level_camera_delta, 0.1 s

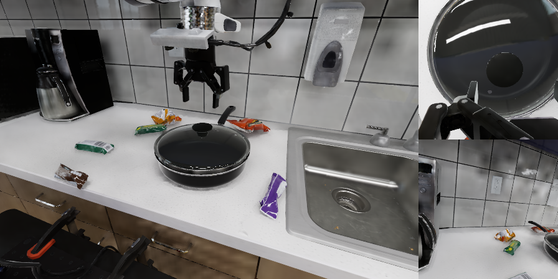R -22 173 521, -1 100 0, -87 -1 49, 87. Camera 362, 0 47 88, 100 -1 0

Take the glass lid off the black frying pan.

R500503499500500500500
